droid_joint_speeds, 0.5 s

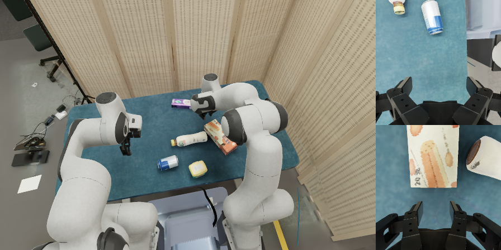R joints 2 27 7 -113 -5 140 119, 608 -159 89, 0 0 -100, -48 88 0, 43. L joints -1 -41 1 -154 0 112 46, 325 249 304, -2 -1 -100, -100 2 2, 85. Camera -168 11 1176, 55 -3 -83, -9 -100 -2

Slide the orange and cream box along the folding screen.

[0.00, 0.13, -0.03, -0.06, -0.02, 0.19, 0.00, 0.49, 0.00, 0.00, 0.00, 0.00, 0.00, 0.00, 0.00, 0.00]
